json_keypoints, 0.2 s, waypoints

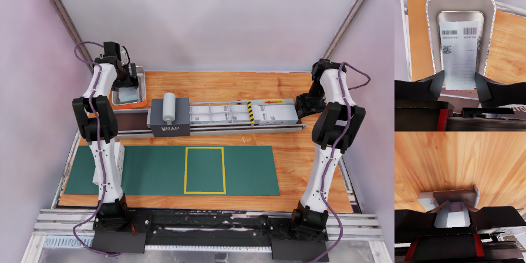R 466 -385 50, -3 -12 -99, -100 -6 3, 36. L 567 389 79, 52 11 -85, 21 -98 0, 79. Camera -111 20 855, 50 4 -86, 5 -100 -2
{"right": {"points": [469.1, -371.4, 169.1, 494.1, -383.5, 49.0, 438.0, -387.0, 50.8]}, "left": {"points": [504.5, 375.5, 180.7, 577.0, 340.3, 79.0, 556.2, 437.2, 78.9]}}

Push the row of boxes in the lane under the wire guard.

{"right": {"points": [467.4, -345.2, 179.2, 495.6, -350.7, 59.3, 439.6, -353.3, 59.4]}, "left": {"points": [505.5, 374.2, 176.6, 580.2, 336.5, 75.7, 557.2, 439.7, 75.5]}}
